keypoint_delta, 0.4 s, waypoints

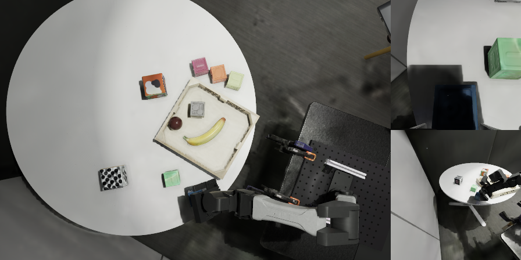R 27 1039 -197, -64 75 -15, -22 1 97, 73. Camera 1073, -1 100 5, 100 1 0

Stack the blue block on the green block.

R474503495492495497492493507
